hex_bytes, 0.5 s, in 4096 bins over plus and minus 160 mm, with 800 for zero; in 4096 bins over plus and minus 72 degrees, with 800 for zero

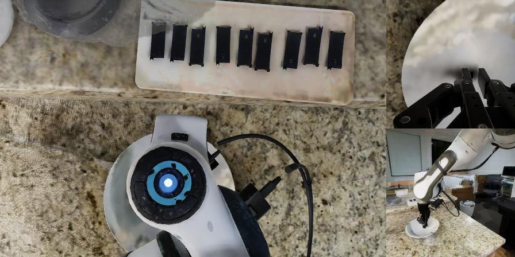R -25 781 -3, 1 100 0, -76 0 -65, 16. Camera 803, -1 99 12, 100 1 0

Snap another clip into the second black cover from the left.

7F07F7840800800800D0D
